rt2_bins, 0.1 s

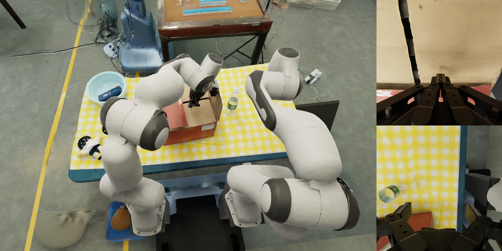R 329 -334 344, -3 0 -100, -100 2 3, 85. L 460 -13 217, -6 33 -94, -99 -13 1, 1. Camera -194 36 1192, 48 -2 -88, -8 -100 -1

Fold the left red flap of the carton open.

0 128 128 128 128 128 128 0 128 129 126 127 127 128 255
